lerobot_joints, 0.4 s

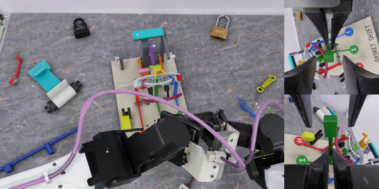R joints 13 71 17 57 -67 -38, 245 -93 201, 17 99 3, 75 -14 65, 5. L joints -68 88 77 -29 -9 50, 210 -76 246, 42 -66 -63, -74 15 -65, 45. Camera 5 6 868, 42 1 -91, 0 -100 -1
{"right_j1.pos": 13.2, "right_j2.pos": 71.0, "right_j3.pos": 16.6, "right_j4.pos": 56.6, "right_j5.pos": -66.7, "right_j6.pos": -38.2, "right_grip.pos": 6, "left_j1.pos": -68.4, "left_j2.pos": 87.6, "left_j3.pos": 77.3, "left_j4.pos": -29.0, "left_j5.pos": -8.7, "left_j6.pos": 50.4, "left_grip.pos": 51}

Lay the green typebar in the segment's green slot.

{"right_j1.pos": 13.2, "right_j2.pos": 71.0, "right_j3.pos": 16.6, "right_j4.pos": 56.6, "right_j5.pos": -66.7, "right_j6.pos": -38.2, "right_grip.pos": 0, "left_j1.pos": -67.4, "left_j2.pos": 88.9, "left_j3.pos": 76.5, "left_j4.pos": -26.2, "left_j5.pos": -7.4, "left_j6.pos": 50.7, "left_grip.pos": 51}
